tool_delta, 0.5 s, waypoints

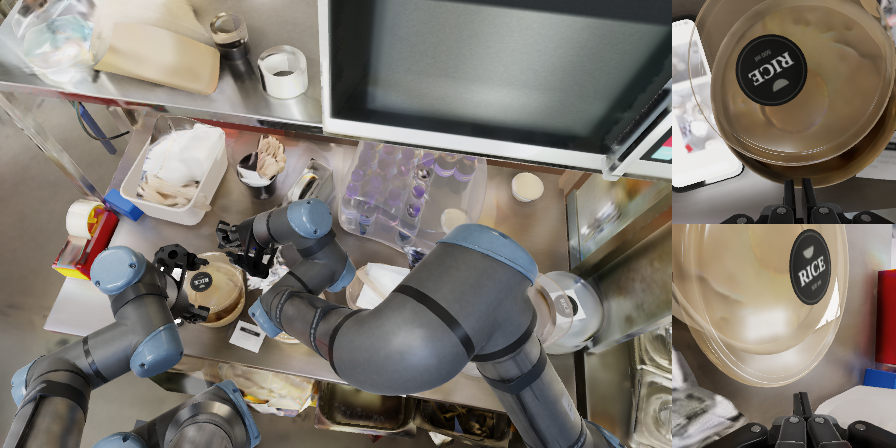R -259 971 440, -71 70 14, -68 -72 15, 0. L -303 959 265, 9 100 3, 97 -8 -22, 8. Camera 1040, 0 89 45, 100 0 0

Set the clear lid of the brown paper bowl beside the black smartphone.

R504491509500500500499 L504499510500500500499
